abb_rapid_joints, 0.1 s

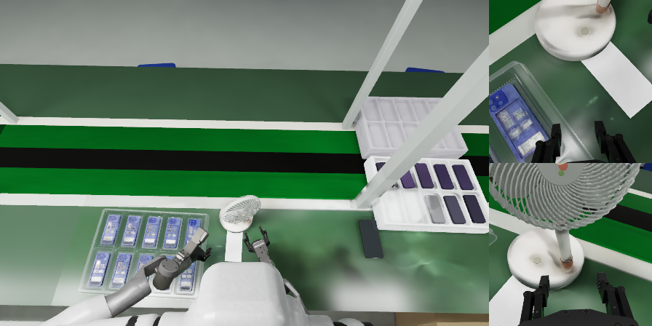R joints -25 20 -39 -111 -3 9 -23, 347 -27 98, 90 32 -29, 38 -91 17, 56. L joints 17 71 30 -135 -59 31 22, 291 170 82, 53 -36 -77, -57 -82 0, 40. Camera 39 18 1214, 49 0 -87, 2 -100 1
T_ROB_R: MoveAbsJ [-25.4,20.3,-38.7,-111.0,-3.3,9.3,-23.5], vmax, fine, tool0;
T_ROB_R: g_MoveTo 56.4;
T_ROB_L: MoveAbsJ [16.8,70.7,30.4,-134.7,-59.2,31.0,22.1], vmax, fine, tool0;
T_ROB_L: g_MoveTo 40.1;

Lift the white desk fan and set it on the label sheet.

T_ROB_R: MoveAbsJ [-27.5,21.7,-37.8,-113.5,-2.0,10.1,-23.1], vmax, fine, tool0;
T_ROB_R: g_MoveTo 57.7;
T_ROB_L: g_MoveTo 41.2;
